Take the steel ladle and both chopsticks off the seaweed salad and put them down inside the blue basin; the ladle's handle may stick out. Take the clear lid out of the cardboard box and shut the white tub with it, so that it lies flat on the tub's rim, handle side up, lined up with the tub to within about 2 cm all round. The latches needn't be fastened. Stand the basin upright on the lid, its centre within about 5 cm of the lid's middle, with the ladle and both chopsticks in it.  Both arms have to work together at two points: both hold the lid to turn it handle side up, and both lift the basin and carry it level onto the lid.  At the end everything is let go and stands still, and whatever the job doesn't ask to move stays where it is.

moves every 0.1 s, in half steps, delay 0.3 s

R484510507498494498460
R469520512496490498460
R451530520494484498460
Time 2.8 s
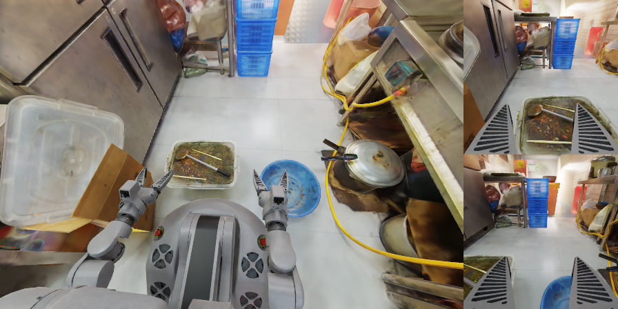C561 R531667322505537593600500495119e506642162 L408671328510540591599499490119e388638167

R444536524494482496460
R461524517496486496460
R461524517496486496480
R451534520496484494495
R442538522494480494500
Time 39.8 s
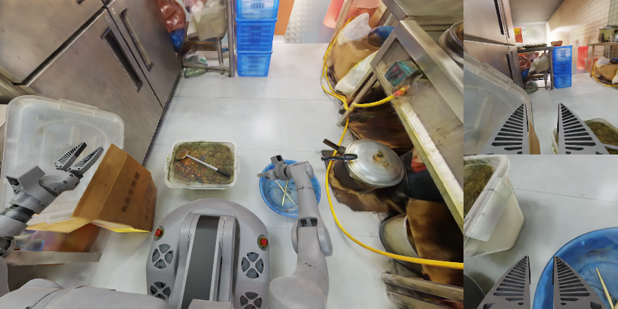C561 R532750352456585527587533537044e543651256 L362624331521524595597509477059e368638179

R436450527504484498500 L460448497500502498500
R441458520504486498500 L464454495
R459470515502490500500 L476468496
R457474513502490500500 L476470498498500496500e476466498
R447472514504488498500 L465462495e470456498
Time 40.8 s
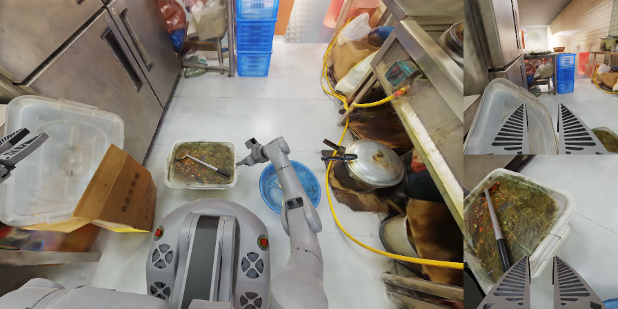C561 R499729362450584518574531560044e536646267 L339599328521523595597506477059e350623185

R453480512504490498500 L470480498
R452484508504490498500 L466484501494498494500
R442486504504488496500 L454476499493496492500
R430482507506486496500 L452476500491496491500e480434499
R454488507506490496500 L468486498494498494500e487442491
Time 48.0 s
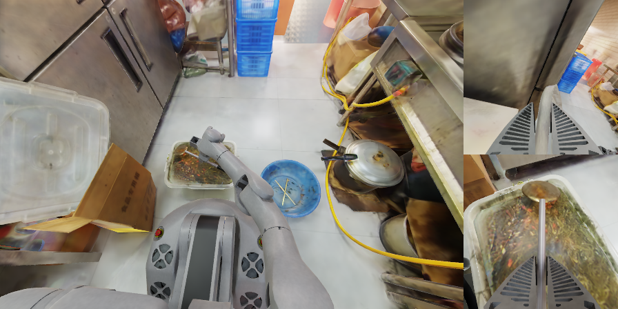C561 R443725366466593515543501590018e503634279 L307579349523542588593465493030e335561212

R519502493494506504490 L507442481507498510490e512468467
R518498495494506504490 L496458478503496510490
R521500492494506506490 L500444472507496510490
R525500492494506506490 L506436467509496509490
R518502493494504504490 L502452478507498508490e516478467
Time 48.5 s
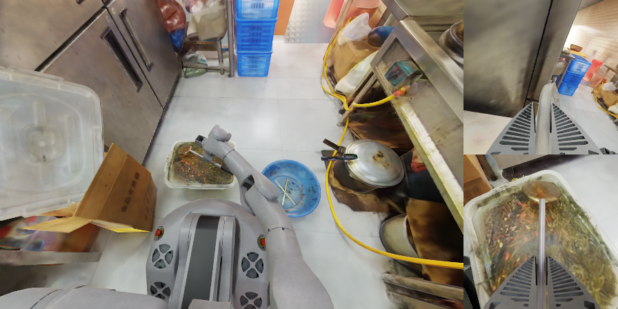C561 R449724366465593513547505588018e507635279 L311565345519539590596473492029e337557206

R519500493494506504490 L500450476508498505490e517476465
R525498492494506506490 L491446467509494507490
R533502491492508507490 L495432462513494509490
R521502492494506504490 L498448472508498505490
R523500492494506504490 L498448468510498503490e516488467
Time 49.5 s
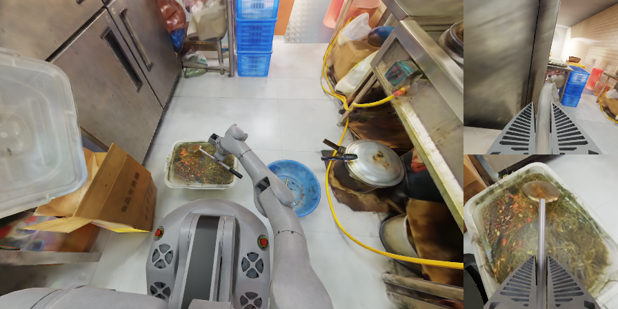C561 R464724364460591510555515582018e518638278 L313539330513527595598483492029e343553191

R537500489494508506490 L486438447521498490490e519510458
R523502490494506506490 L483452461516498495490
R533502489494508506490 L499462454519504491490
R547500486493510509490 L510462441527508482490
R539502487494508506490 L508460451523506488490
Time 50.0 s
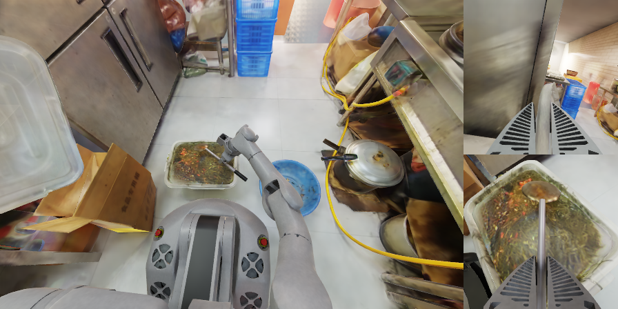C561 R472724363457590509559520578018e524639277 L311528321512514598597478491029e345556183

R539502487496510506490 L521480458523510488490e506550469
R547500484495512508490 L545502459525520484490e506574467
R557506482492512507490 L551506460525520484490
R551504482492510507490 L556510472523520486490
R539502485494508506490 L549512480519516491490
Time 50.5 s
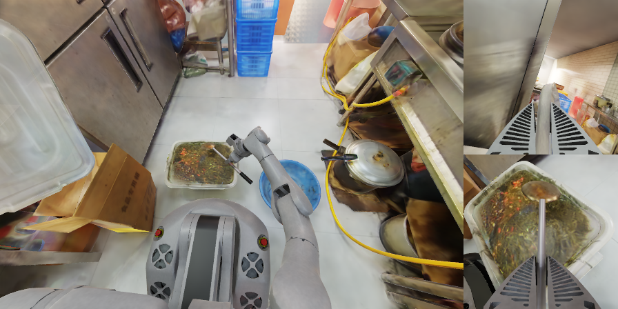C561 R483724361453588509564526572018e531641274 L316526311522496597592468477029e345568178

R535502487496508504490 L547512488517516491490
R533502487496508506490e535500485 L552520498515516489490
R535502485496508506490e537498485 L556524502515518489490
R534502493498506502490 L536510497512510493490
R528500494498506502490 L534510501510510495490
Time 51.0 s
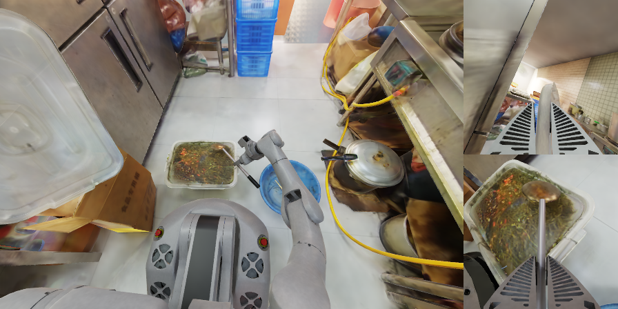C561 R494725358450586509568532566018e538642271 L331533309538480590582462457029e345586176

R529500490498508504490 L543524513510514493490
R535502485496508504490 L553528516510514493490
R525506488496506504490 L535512507510508495490
R525502490496506504490 L533514512508510495490
R529502488496508504490 L544524521506512496490
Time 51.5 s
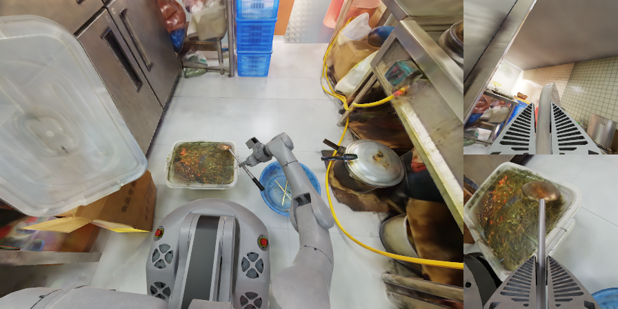C561 R503725356449586511571535561018e544642268 L343542312548471583572459444028e345597178

R535502487498508504490 L552526524506514496490
R523504486498506502490e527496486 L535512515506510498490
R523504486498506502490e525494488 L533514518506508498490
R537502491498508502490 L546522527506510498490
R539504489496508502490 L552524530504514498490
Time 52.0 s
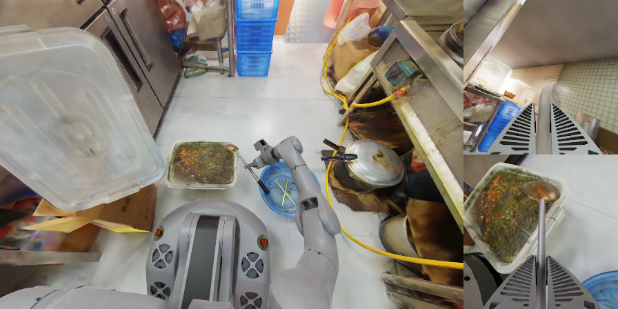C561 R511726353448585511574538555018e549642265 L355549317555465576564459435028e344604182

R523504490496506502490 L536512519504510500490
R521502492498506504490 L534514522504508500490
R527504488498508504490 L544520529504510500490
R535508483496510502490 L553524532502512500490
R523506486496506500490 L536512521502508500490
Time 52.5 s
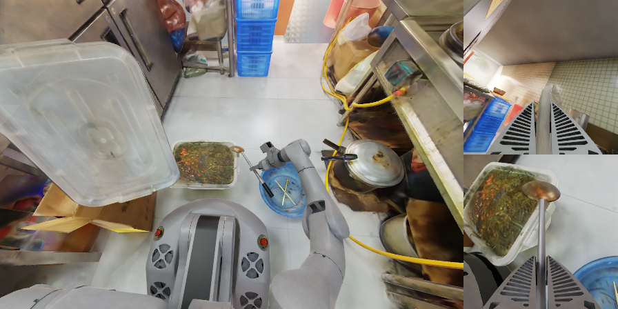C561 R519727351449585512577539550018e553641262 L366556324562463569556458428028e341606188

R525508488496506500490 L536512523504508502490
R531510486496508502490 L544520531502512502490
R533510484496510502490 L549522536502512504490
R521506488498506502490 L534510526502508502490e491506537
R523508486498506500490e517494489 L536510525502508502490e491504539
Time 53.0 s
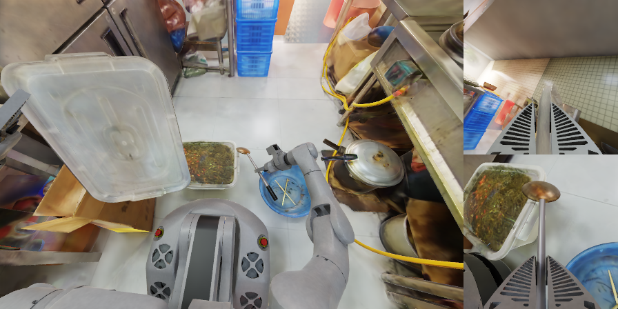C561 R526729348449585513580541544018e556641260 L377564331569463563548458423028e338607195

R529510486496508500490e519492489 L545518533502510504490
R539512485496508498490 L551522536502512506490
R525506492498506500490 L534510524502508504490
R523508490498508500490 L536508523502508506490
R527510486496508500490 L546518531503510508490
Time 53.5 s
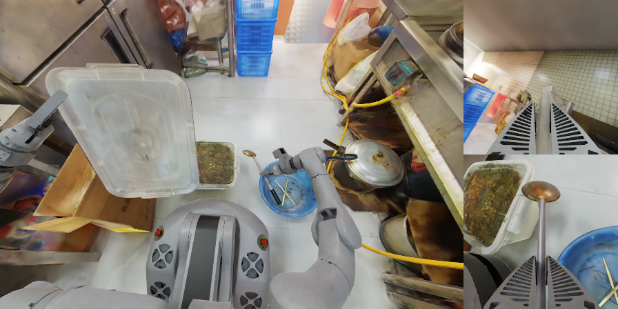C561 R534732344450586513583542537018e559641257 L389571339576465556541459419028e335606207

R533514482494510500490 L553520536503510510490
R521510486496508500490 L536508525503508508490
R521510486496506500490 L538508523503508508490
R527514484496508500490 L548518530503510512490
R531514484496510498490 L557518532503512514490
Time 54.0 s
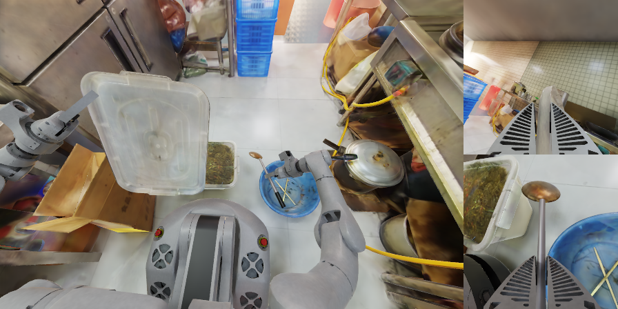C561 R541734341452587514585542531018e560641256 L400578346582470549536461415028e333601219

R521510488498506498490 L540504523503508510490e503490544
R521512484496506498490 L540504521503508512490e505494540
R527516484496508498490 L548504524505508514490
R531518482494510498490 L558506526505510518490
R521512486496508500490 L541498517505508512490
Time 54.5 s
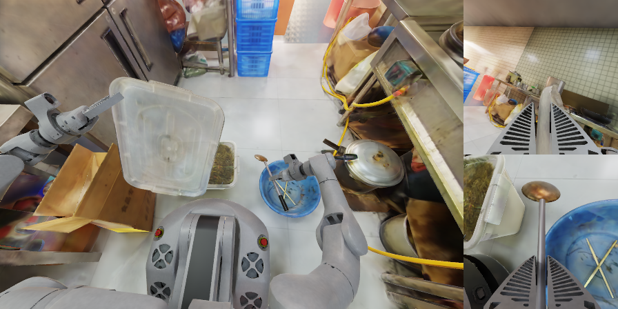C561 R548738337455588514588541524018e561641254 L412585352589479541531462413028e333594232

R521512488496508498490e512494495 L541500515507508516490e509468539
R527516484496510496490e512494495 L553516518505510520490e507494546
R537516487496510494490 L562494519510512523490
R519512489496506498490 L543468517511508515490
R519516485496506498490 L549472514511508517490e505542540
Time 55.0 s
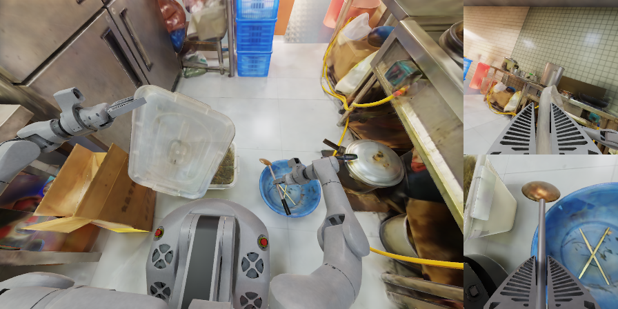C561 R554742333458590513590540516018e562641253 L424595357594492533529465411028e336587244

R527520484494510494490 L559494512507512519490e510552549
R529524482494510494490 L563506507505512518490
R524526478494510494490 L561500505507512519490
R530530478491510493490 L562512503506512524490
R524530476491508493490 L556508500504512522490e522510555
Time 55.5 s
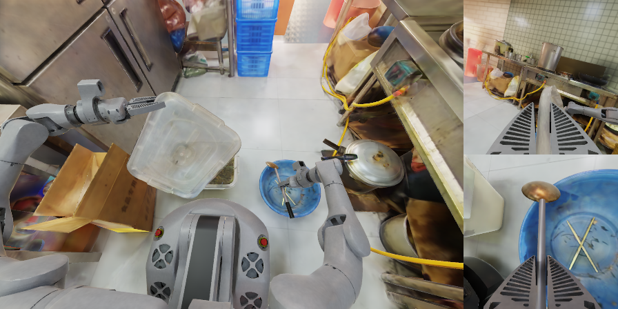C561 R561746329463592511593537508018e562641253 L437601360596510524526472408028e338593255

R525528482491508491490 L556508496504512522490e524504554
R525532482491510491490 L562520493502512524490
R521528484493508490490 L554514494503512520490
R517528485493506490490 L552512494506512522490
R519532481491508489490e487498517 L556526492504512526490
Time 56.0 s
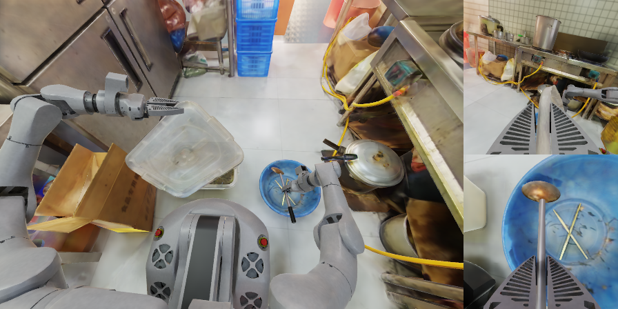C561 R568754324470595507595530498018e559642255 L450610360594531515522478405028e343594268

R515526485491506491490e489496517 L550514492503510520490
R511522491493506490490 L547514490504510522490
R512526495493508488490 L551530488502510528490
R501524492493506492490 L545516489504510522490
R504520494495504490490 L545518489506510522490
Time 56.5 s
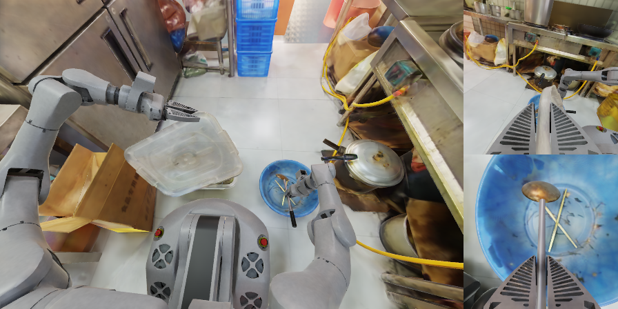C561 R574762318480598501598520490018e556642259 L462619358586551506517482403028e350590281

R509522491495504488490 L547534486504510528490
R503520488493502492490 L543522485504510522490e541448535
R502518494495502492490 L541518487506510522490e542444531
R502514504497502490490e483498513 L536518495508508523490
R500514500497502492490 L535516491506508522490
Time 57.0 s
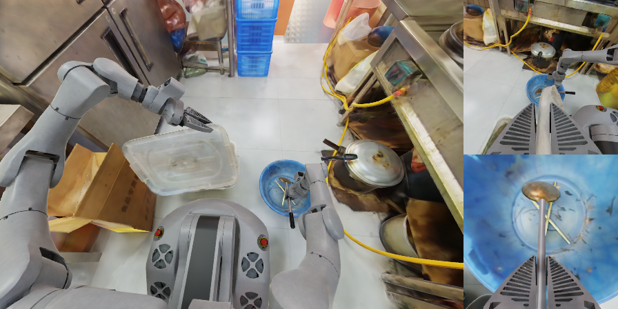C561 R576768316489599495598510485018e549643263 L473631353572570499513485402027e361583292

R500508506500502494490 L527516492505506518490
R496508504500502496490 L523514492505506516490
R494508504500502498490 L518514495505504514490e531458510
R498506504500502498490 L516508497505504510490e524458504
R500504504 L513492507506502506490
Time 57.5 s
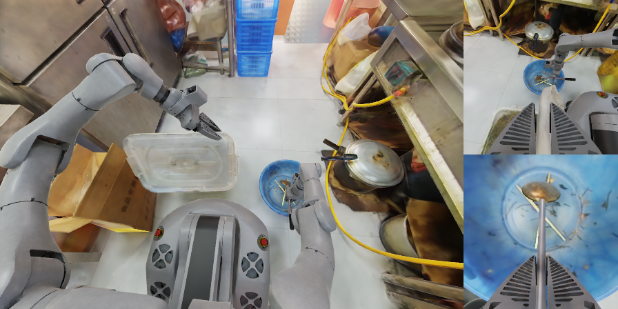C561 R577771314497600492599502484018e545642267 L480638350557582496509490401027e372574298

R502502504502500496490e500502498 L512496503504502504490
R504502504e500504496 L508504499502502506490
R497508490498500498490e496500502 L506506502502502506490e516474501
R498506494 L508502501504502506490e516470499
R498504504500502498490 L511494507506502504490
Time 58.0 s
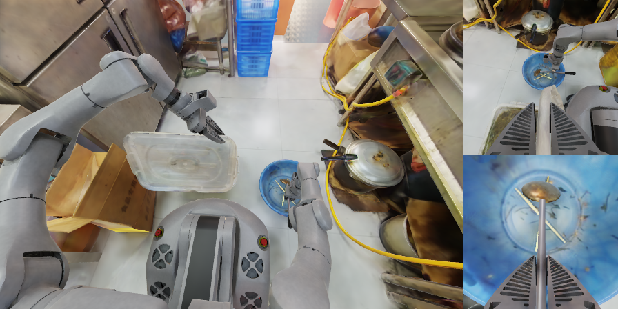C561 R577772315499600493598500483018e543642269 L482642348551586496507491401027e377568300

R498504504 L510498503504502504490
R498502504500500498523 L506500502
R500500502500500498523e506502496 L502498504
R502500500500500498519e508504493 L500496506
R510496505 L500496506
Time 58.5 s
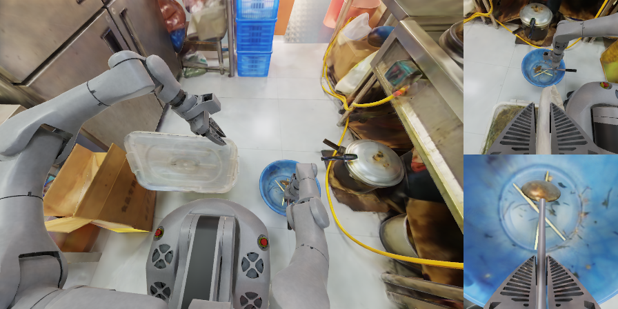C561 R576773314500600491598498482019e541642270 L483644347547588496506492400027e381565301

R504500502 L500498504
R498504496 L500498504
R502502496
Re504502496
hold
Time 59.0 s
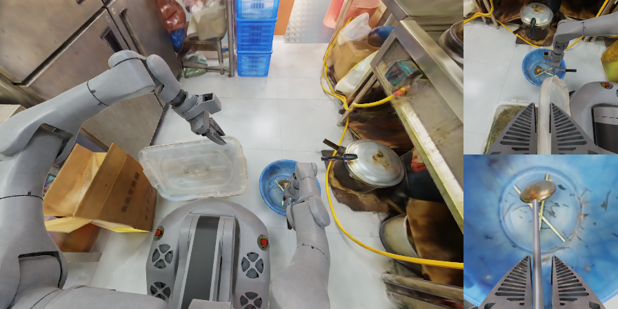C561 R576773314501600491598498482039e542642270 L484643348547588497506493400027e381564301

R504498504
hold
hold
hold
hold
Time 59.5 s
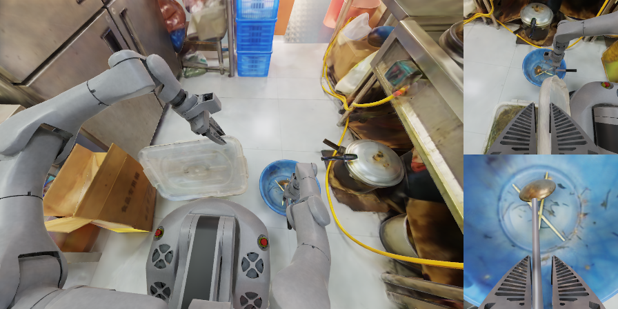C561 R576773314501600491598497482039e542642270 L484643348547588497506494400027e381564301

hold
hold
hold
R500482504501498508500
R501462508503496514500
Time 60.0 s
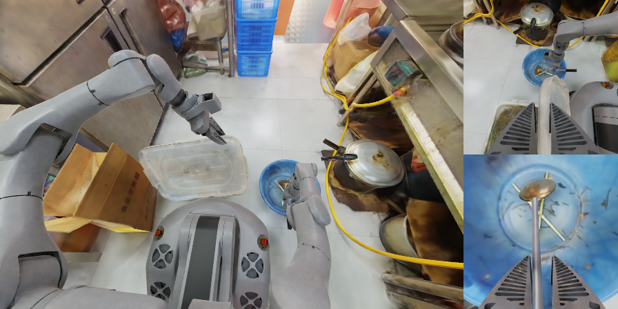C561 R576773314501600491598498482039e543642269 L484643348547588497506494400027e381564301

R505440518505492518500e562490473
R497432514506490524500e566482475
R488416525510488525500
R481402538514484527500
R470400534516482527531
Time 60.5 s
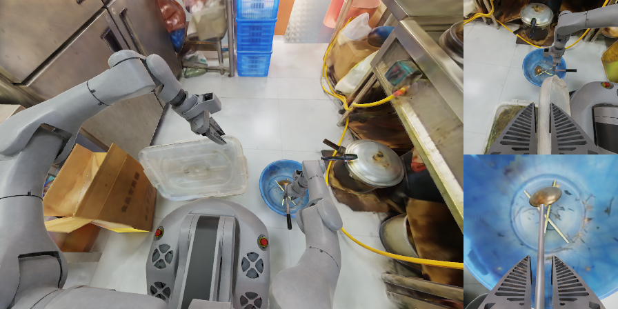C561 R575765317490599493599510487039e551640266 L484643348547588497506494400027e381564301

R467398541518482525531
R459398535518480525516
R455398535520480523500
R450398534520480521500
R448398530517480519500
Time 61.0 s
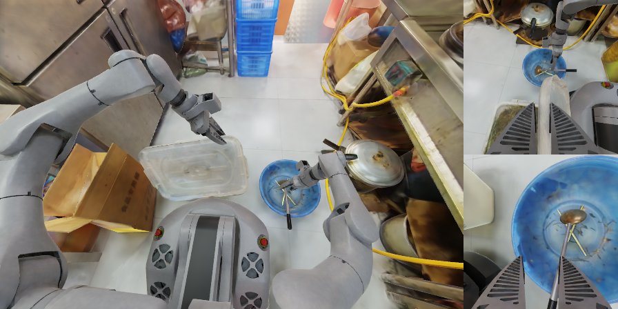C561 R566741326465594503594534505068e567632258 L484643348547588497506494400027e381564301

R446396528519480517500
R444396526519480517500
R445398520517480517500
R444396522519480517500
R444394522521480514500
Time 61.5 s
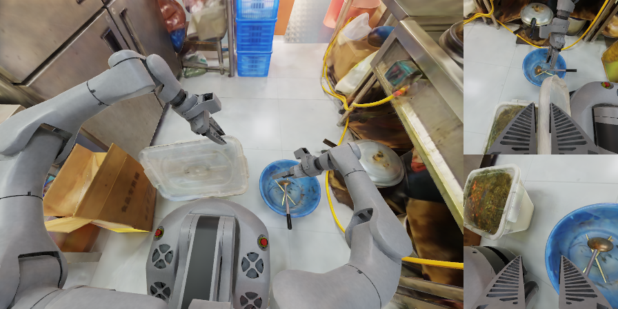C561 R551715334448585510583548528070e576624253 L484643348547588497506494400027e381564301

R443396516521480514500
R441396514521480514500
R443396512521478514500
R443396510523478514500
R443394510523478512500
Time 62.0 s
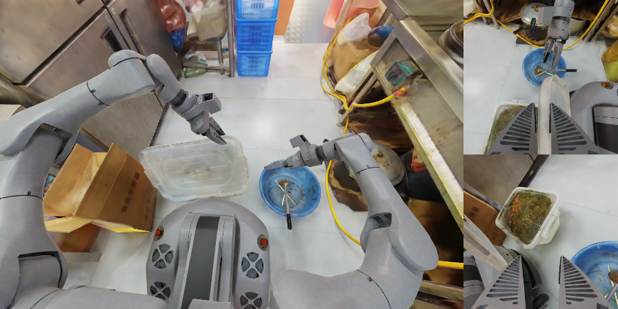C561 R536689338434574513569552551070e581618250 L484643348547588497506494400027e381564301

R442396502525476512500
R442394502527474514500
R448410496527474514500
R452420496527474512500
R464448495523476508500
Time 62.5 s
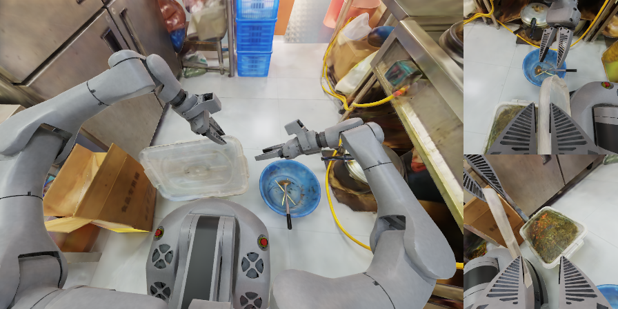C561 R521663340423563512550546574070e583614250 L484643348547588497506494400027e381564301

R472466498521480506500
R484486501516486505500e500494502
R492500499512488503500e502494502
R500492504508494501500
R502494502
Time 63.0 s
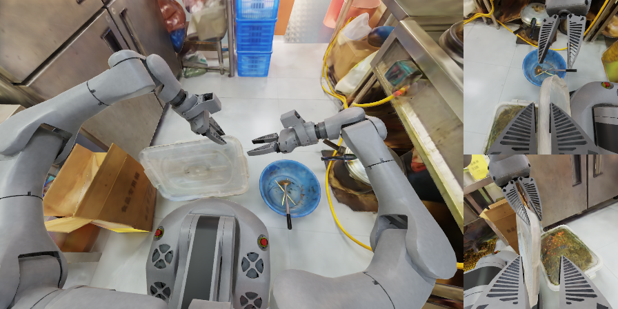C561 R511648339416553508529533590070e583613251 L484643348547588497506494400027e381564301

hold
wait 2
R494502498499496492500
R488504501499494482500
R478502502500490476500
R474500502500488474500
